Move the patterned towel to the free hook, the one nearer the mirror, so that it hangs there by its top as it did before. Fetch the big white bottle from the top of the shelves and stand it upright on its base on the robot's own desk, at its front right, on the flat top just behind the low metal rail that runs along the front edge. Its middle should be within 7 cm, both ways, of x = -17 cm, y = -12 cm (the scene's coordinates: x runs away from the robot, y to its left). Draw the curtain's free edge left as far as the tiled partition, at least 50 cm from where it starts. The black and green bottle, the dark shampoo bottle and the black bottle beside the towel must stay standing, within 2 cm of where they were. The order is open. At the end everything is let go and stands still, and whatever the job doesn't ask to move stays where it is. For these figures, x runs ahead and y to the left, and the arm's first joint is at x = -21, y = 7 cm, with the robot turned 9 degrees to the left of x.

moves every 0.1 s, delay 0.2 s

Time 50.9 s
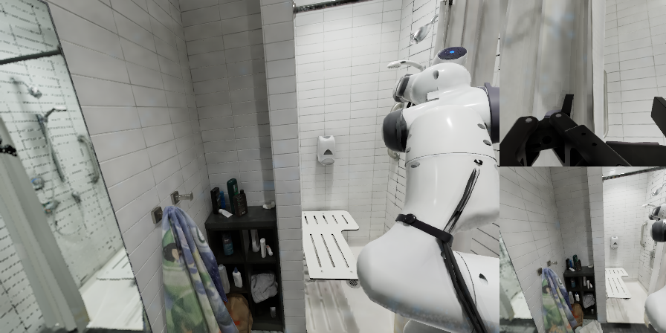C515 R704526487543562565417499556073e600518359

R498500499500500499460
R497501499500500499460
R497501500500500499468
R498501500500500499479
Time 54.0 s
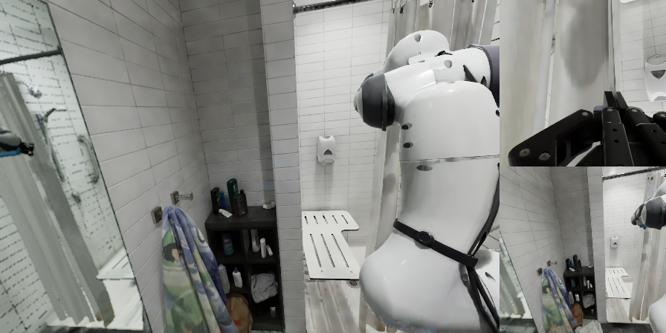C515 R659527491541562567415499553001e578500345

R466498501
R464498501
R463498501501498500500
R457498502
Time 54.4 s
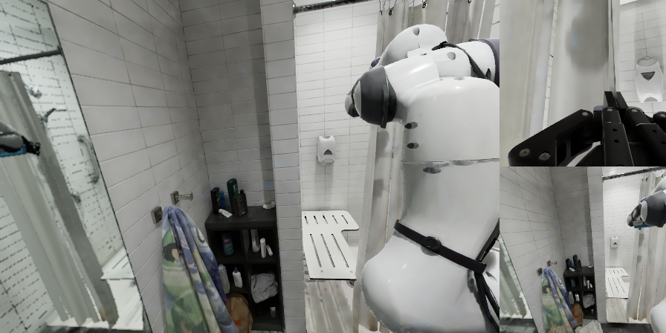C515 R647527492540562567414500552001e575498342

R467498502
R464498502
R463498502500498499499
R457498503
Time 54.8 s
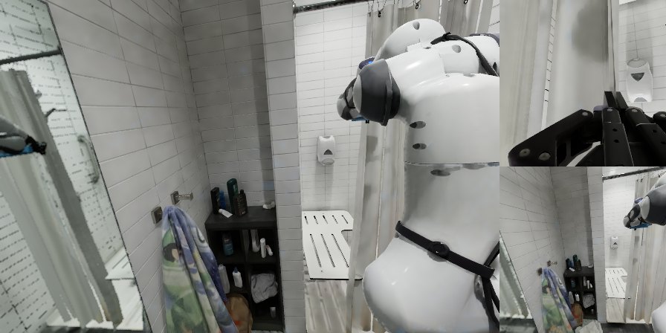C515 R636527493539562568414499551001e573496339

R467498502
R465498502
R463498501
R457498501499499500500
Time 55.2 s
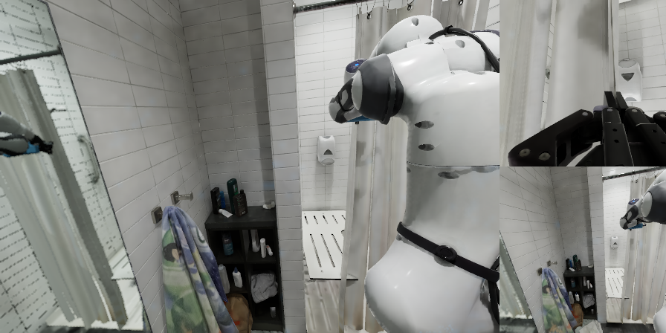C515 R624527494538561569413499549001e571495337

R465498501
R463498501
R462498501499499500500
R456498501
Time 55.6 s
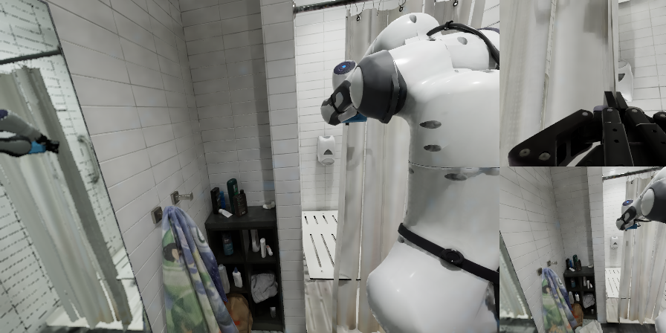C515 R612527495537561570412499548001e569494335

R465498501
R463498501499499499500
R462498501
R457498502500499499500
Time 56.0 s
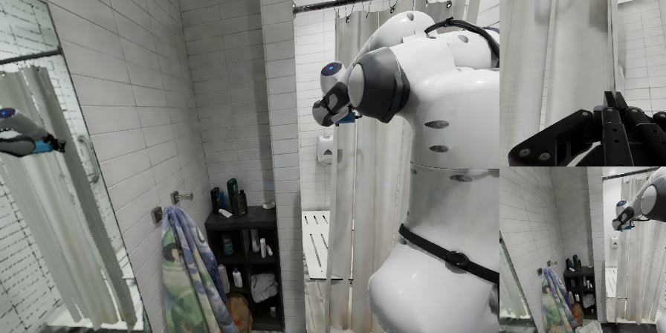C515 R602527496537561570412499547001e568494334

R466498502
R464498502
R463498502499499500500
R460498502
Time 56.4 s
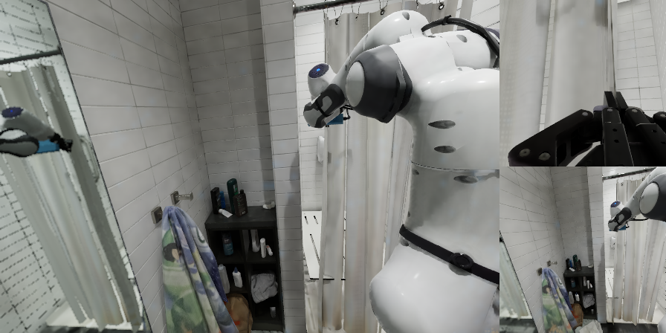C515 R589527497535561571411499545001e566494334

R467498503
R470498504
R475498505
R478498505
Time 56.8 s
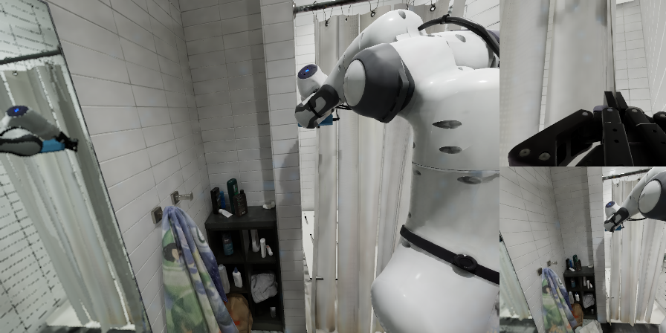C515 R578526497534561571410498544001e564494333

R481498506
R484498507500501499500
R487498507
R489499508
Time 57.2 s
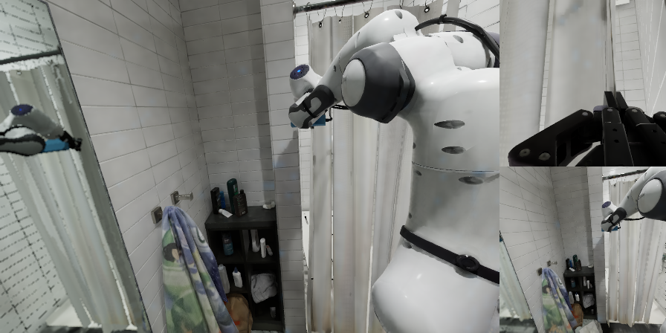C515 R572526497533562571410498544001e563494333

R489499508
R489499508
R489499509
R491499509
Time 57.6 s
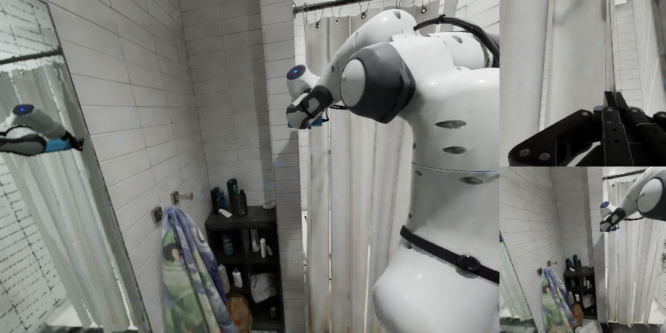C515 R569526497533562572410498543001e563494333

R494499509
R497499509
R499499510
R499499510
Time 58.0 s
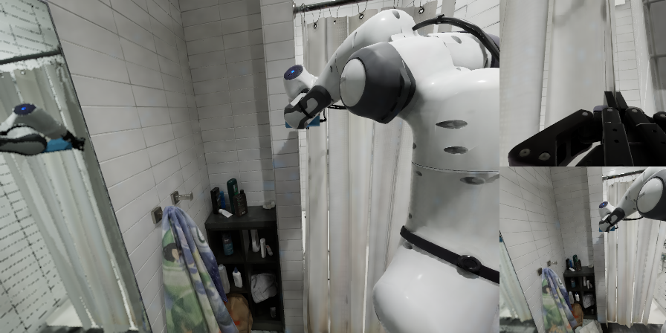C515 R567526496533562572410498543001e563494333

R499499510
R499499509
R500499507
R501498504
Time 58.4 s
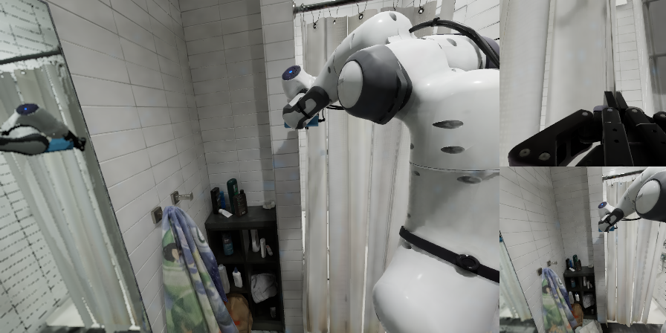C515 R566526498534562571410499544001e562494335

R502498501
R503498499
R502498497
R502498497
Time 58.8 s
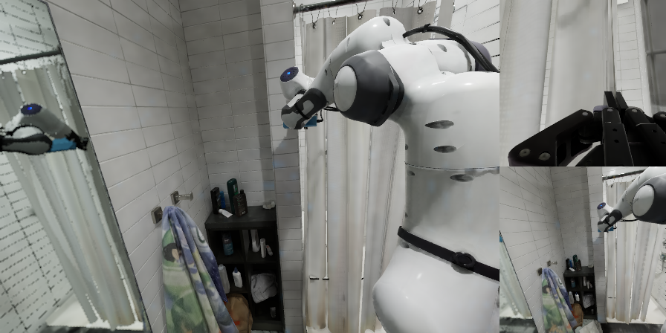C515 R566527500535561571411499545001e561495337

R502498497
R502498497
R502498497
R502498497
R502498497
R501498497
